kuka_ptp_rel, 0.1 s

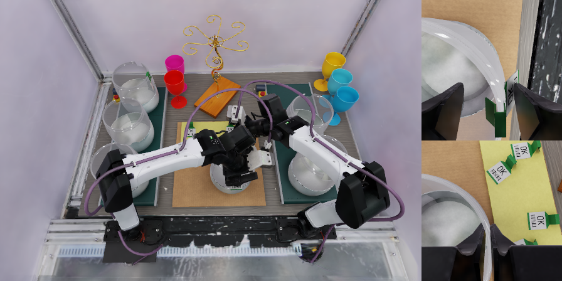R joints 28 81 60 -25 -39 -39, 281 -53 174, 19 82 -55, 98 -17 8, 7. L joints -65 99 86 -48 12 19, 149 -68 151, -1 -51 -86, -100 -4 3, 55. Camera -169 8 955, 49 2 -87, -1 -100 -2

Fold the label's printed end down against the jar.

R: GRIP(0.0)
L: PTP_REL {A1 -0.08, A2 0.17, A3 0.14, A4 0.21, A5 0.07, A6 -0.06}
L: GRIP(54.1)
